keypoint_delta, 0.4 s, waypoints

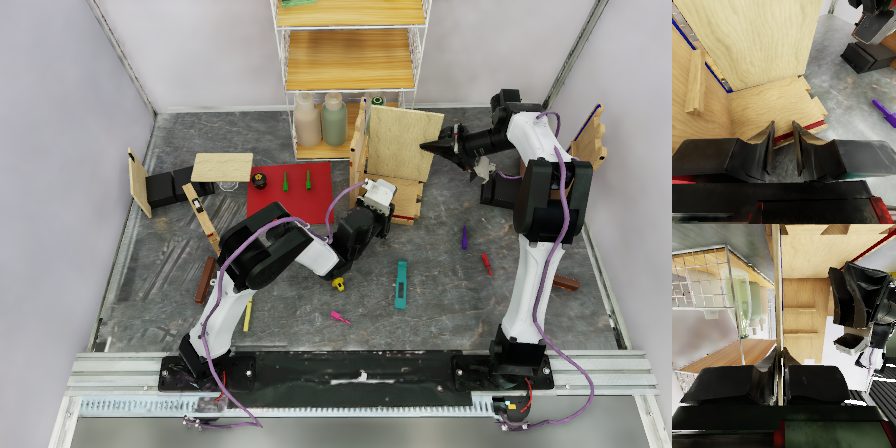R 189 804 668, -81 56 16, -20 0 -98, 6. L 99 919 574, 52 19 83, 85 -2 -52, 26. Camera 955, -2 87 50, 100 3 0

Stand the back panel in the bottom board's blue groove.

R498502501499502491502502503 L498506498500508498492508502
